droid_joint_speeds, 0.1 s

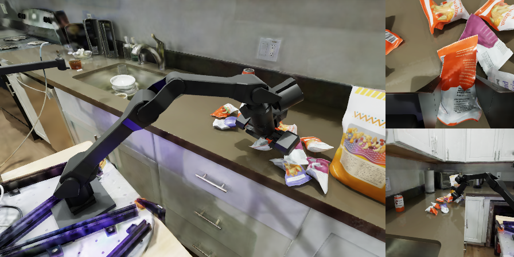R joints -33 139 130 -53 -15 -24, 509 -279 39, 52 -3 -85, -10 -100 -2, 39. Camera -24 -485 442, 57 60 -56, 72 -69 1

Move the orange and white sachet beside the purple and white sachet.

[0.26, -0.52, -0.42, 0.05, 0.47, 0.82, 0.67]
